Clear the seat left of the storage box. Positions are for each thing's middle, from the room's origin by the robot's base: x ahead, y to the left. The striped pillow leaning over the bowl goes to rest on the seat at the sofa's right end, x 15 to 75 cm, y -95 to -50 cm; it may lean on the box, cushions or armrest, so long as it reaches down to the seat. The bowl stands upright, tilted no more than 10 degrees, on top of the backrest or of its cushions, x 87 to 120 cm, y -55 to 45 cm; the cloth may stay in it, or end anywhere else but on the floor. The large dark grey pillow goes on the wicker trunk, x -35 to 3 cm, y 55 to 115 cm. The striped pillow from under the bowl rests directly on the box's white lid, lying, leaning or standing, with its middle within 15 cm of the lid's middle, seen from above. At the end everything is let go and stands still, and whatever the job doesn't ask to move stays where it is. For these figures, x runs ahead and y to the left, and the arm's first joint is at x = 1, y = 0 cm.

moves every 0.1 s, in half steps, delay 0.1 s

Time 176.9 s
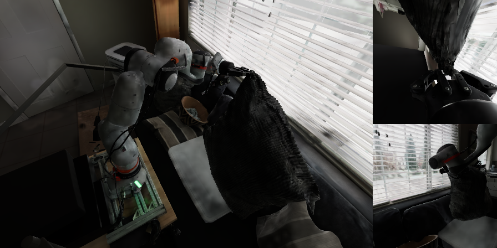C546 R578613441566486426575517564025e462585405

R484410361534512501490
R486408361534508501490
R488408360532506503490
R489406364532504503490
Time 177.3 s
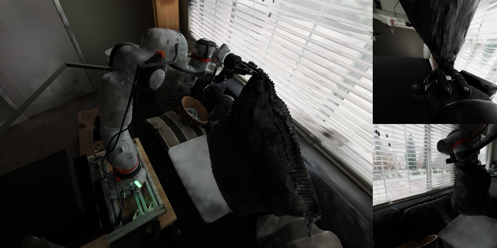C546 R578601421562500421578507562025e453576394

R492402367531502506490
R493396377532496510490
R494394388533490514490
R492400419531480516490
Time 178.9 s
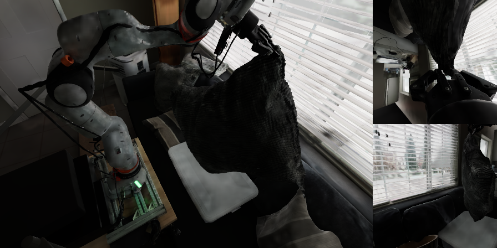C546 R574568402581557486527485595025e417567366

R492468538505468505490
R495472535503474503490
R497474532503478503490
R497474532502480501490
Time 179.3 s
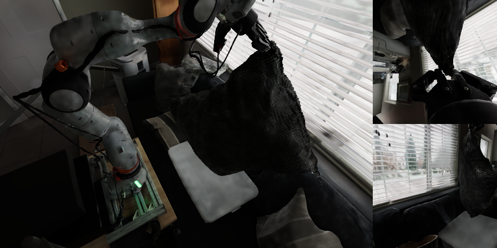C546 R571567405579561498515483597025e416568363

R496472530502480501490
R496470530504480501490
R499470525502484501490
R503470520502490499490
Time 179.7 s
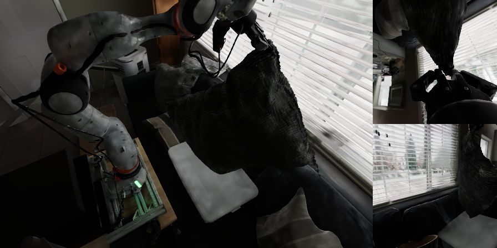C546 R569567408578563506508481598025e415568361

R507472517501494498490
R509474516
R509474516
R508474514
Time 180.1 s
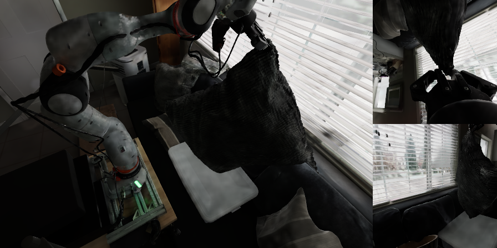C546 R569567408578563507506481598025e415568361

R510474512
R511476509
R512484505
R511494503
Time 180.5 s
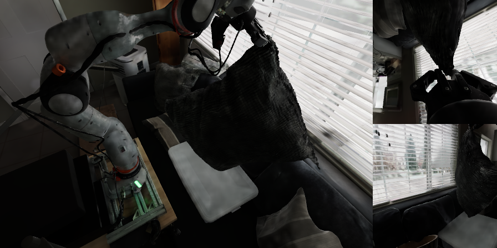C546 R569563410578561509504480598025e416568361

R511500503
R507504502
R504504501
hold
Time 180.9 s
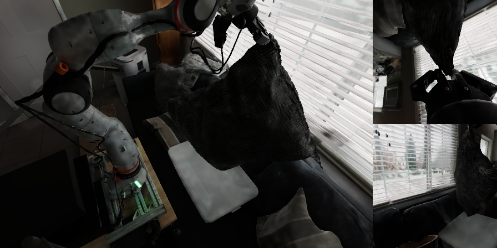C546 R571564410578562509504481598025e417568361

R497500497
R495498497
R495500497
R495500497
R480498516501484504490
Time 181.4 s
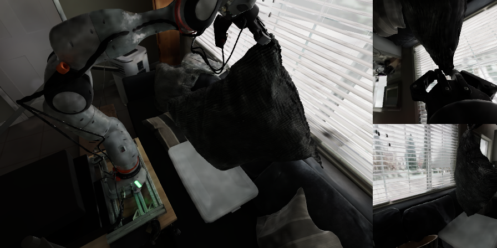C546 R571563410578561509504481598025e418568361

R467496536505468509490
R453494555505456511490
R442492562505450511490
R434494568505448511490
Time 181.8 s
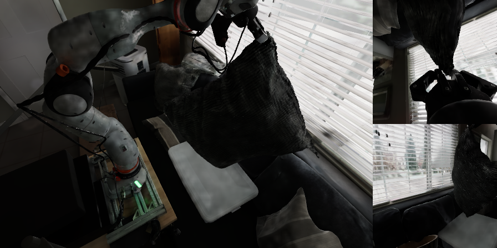C546 R567563417573564524488478597025e418568359

R431498571505446511490
R427500574505446511490
R426502577505446511490
R445502555502462508490
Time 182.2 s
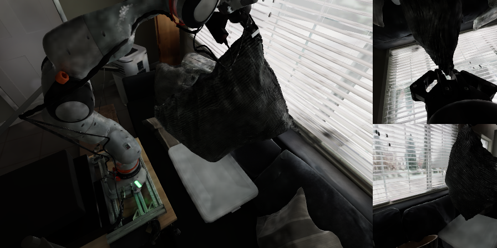C546 R558562428560567544463475589025e419569355

R445502557502464508490
R442502560502462508490
R450502551504466507490
R445500557504466507490
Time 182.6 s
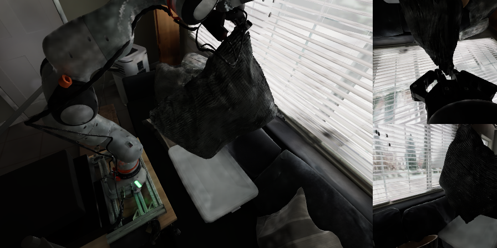C546 R550562437549568555447474581024e421569353

R439500563505464509490
R441500558504466507490
R439500563505466509490
R435500566505464509490
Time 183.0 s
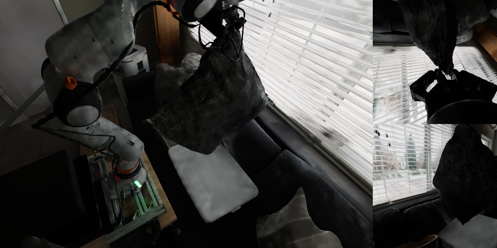C546 R543562445538568563434472570024e423569352

R436500568505466509490
R433500573505466509490
R434500575505468509490
R434502577504468507490
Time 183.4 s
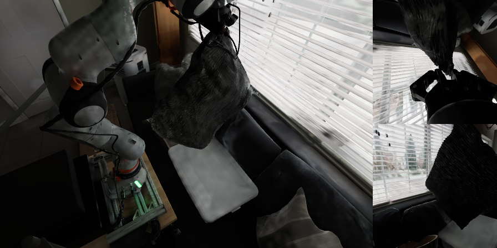C546 R533561455524567570423469556024e425569352

R452502559502478508490
R450502560502478508490
R447502563502476508490
R439502571504474507490
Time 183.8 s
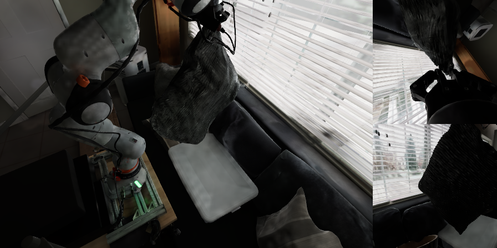C546 R524562464513567573416468545024e427569353

R450500558505480509490
R448500560503480510490
R445500563503478510490
R438500569503474510490
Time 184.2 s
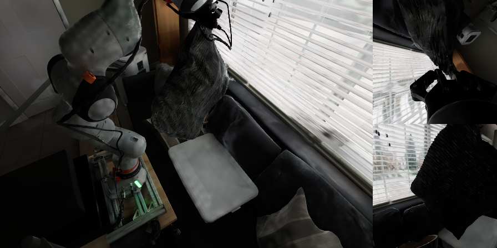C546 R516562473503566575412466533024e429569355

R450500558503480510490
R448502560503480510490
R447502563503478510490
R438502569503476510490
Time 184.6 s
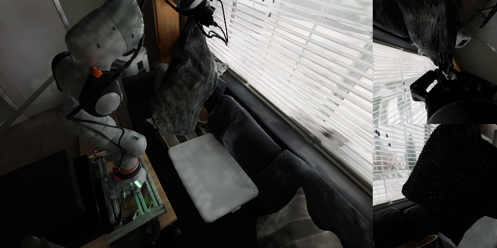C546 R508562482493565576409465521024e431568359

R452502557501482510490
R448504560501484512490
R447504563501482512490
R440506569501480512490
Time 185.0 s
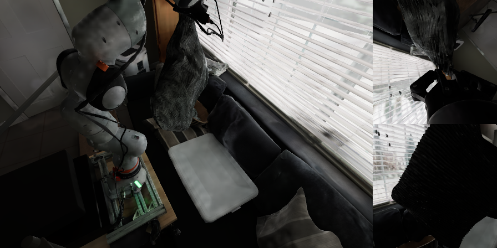C546 R500562491484564575407464511024e433568363

R452504557501484512490
R450506560500486515490
R449508562500486515490
R440508569500484515490
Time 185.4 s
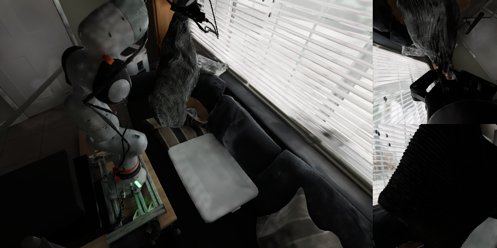C546 R492563500475563574408461501024e434568369

R451506555500488515490
R450508560500490515490
R448510560499490517490
R442512566499488519490
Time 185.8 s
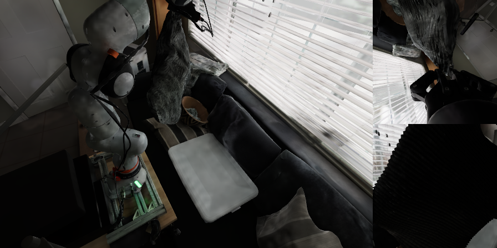C546 R484565510467561572409459493024e435568375

R451510555499492517490
R448512558499492517490
R446512561499492517490
R440514567499492519490
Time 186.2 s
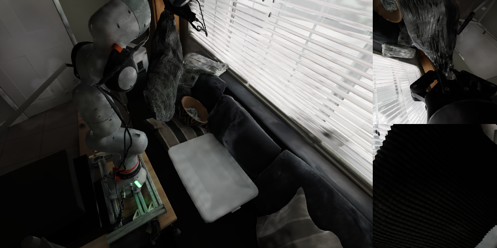C546 R476567519460559570411456487024e436568381

R451510555497494519490
R452516557497494519490
R450520558497494519490
R443524564498494521490
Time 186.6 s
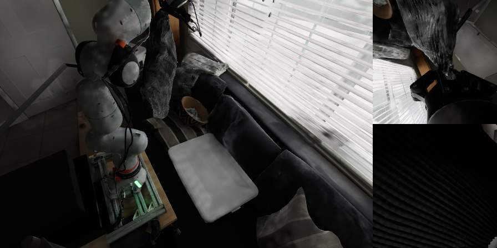C546 R468570528454557568414452482024e436569387

R454518550497496519490
R452524553496498522490
R453530555496500522490
R450536560496500524490
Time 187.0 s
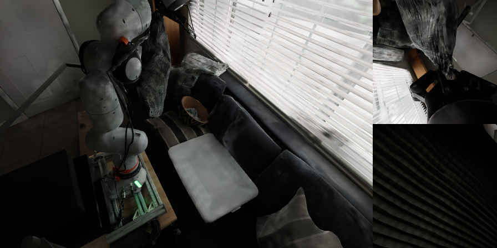C546 R461575535448555565417448477024e436571393

R460528551498502521490
R463536552498504521490
R463542552498504521490
R459550555496506522490
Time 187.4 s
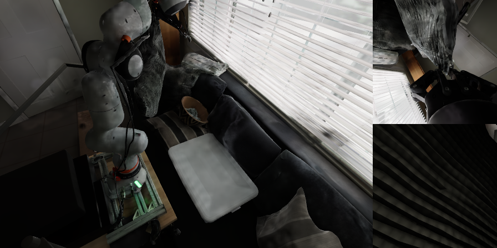C546 R454581543443553563421445475024e436572398

R466542543496506522490
R467552538496508522490
R467558536494508524490
R464568535494510524490
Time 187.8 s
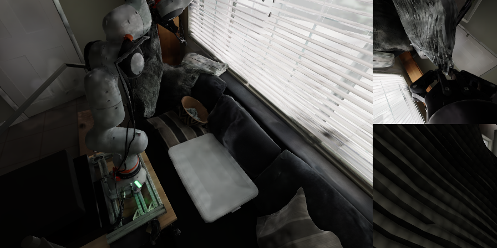C546 R449589550441551562423442474024e435574403

R470556525494510524490
R469562523494510524490
R470566521494510524490
R469576521492510525490
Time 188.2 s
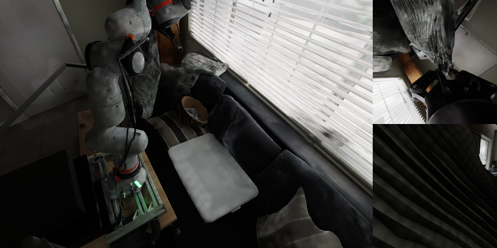C546 R444599556439548562426438475024e434575406

R475562515494510522490
R476568511492510523490
R479576506492510525490
R478588504492510525490
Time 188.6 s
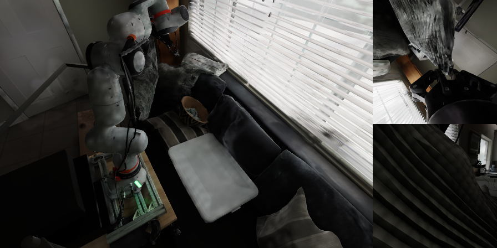C546 R441609560437546563428435475025e434577409

R484572500492510523490
R492576494491510521490
R501580487493512521490
R505584482493512521490
